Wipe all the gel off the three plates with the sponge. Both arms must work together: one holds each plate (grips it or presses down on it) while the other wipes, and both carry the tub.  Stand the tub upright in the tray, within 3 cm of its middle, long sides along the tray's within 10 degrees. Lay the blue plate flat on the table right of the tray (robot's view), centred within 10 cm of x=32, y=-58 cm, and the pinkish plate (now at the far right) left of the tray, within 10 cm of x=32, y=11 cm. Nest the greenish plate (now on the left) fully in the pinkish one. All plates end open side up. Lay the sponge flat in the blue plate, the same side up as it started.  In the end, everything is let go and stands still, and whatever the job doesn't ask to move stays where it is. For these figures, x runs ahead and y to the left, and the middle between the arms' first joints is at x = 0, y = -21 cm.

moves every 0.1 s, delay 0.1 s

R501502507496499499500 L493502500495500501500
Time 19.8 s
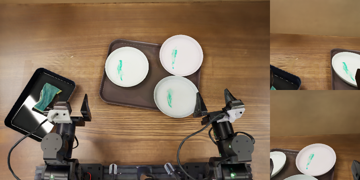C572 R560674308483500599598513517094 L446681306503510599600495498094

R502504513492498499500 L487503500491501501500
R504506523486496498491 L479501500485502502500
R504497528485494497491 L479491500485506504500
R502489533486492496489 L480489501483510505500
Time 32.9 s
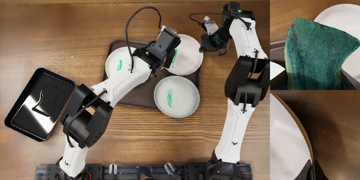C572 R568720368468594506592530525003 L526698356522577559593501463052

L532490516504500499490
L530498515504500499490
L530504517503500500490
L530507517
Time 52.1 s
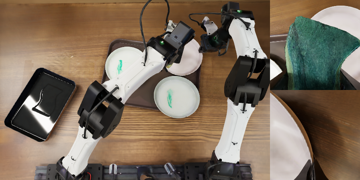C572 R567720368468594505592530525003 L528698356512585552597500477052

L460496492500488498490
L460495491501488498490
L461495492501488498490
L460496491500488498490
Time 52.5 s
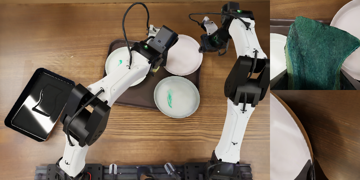C572 R567720368468594506592530525003 L514699352506586551599499489052

L460497492500488498490
L460498492500488498490
L461498492501488498490
L461499492501488498490
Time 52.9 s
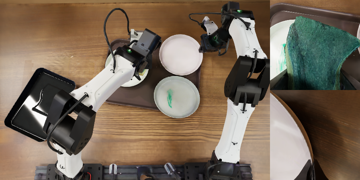C572 R568720368468595506592530525003 L499699348500587550600499502052

L461499492500488499490
L462499492500489499490
L466500493500490499490
L471500494500492499490
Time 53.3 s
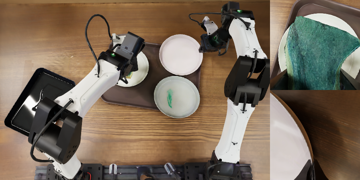C572 R568720368468595506592530525003 L485699344494588548599498515052

L477500496501493499490
L484499498501495499490
L488499499501496499490
L490499499501497500490
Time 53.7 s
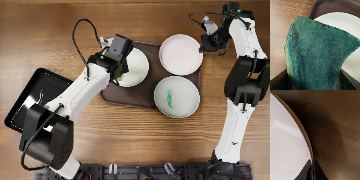C572 R568720368468595506592530525003 L477700342491588547597498523052

L491499499501497500490
L492499500
L491499500501497500490
L491499500
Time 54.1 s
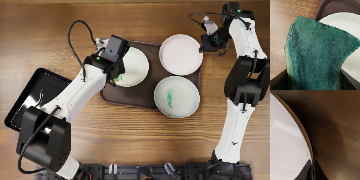C572 R568720368468595506592530525003 L474700341490588546597498525052

L492499500501497500490
L495499501
L498499502
L499499502
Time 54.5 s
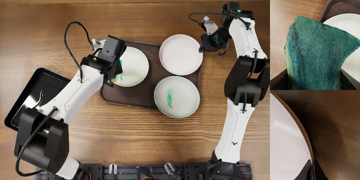C572 R568720368468595506592530525003 L472700340489588546596498528052

L500499502
L500499502
L500499502
L500499502
L500499502
hold
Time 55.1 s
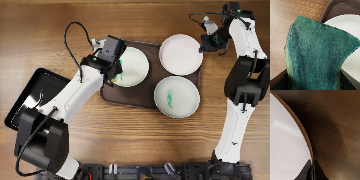C572 R568720368468595506592530525003 L472700341488588546596498528052

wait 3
R500488502503500500499
R500477504506500499499
R500461507509500499499
R501445510513500498499
R498445513512507500499
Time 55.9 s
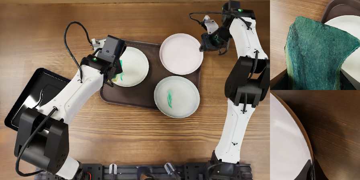C572 R568717369469595508592528526003 L472700341488588547596498528052

R495451515510513501499
R492469512505519503499
R488483511502524504499
R487490508499526505499
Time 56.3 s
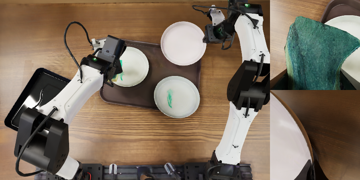C572 R569706374470593521595526518003 L472700341488588547596498528052

R483494503496527506499
R481495502495527507499
R481495502495528507499
R482495503496528506499
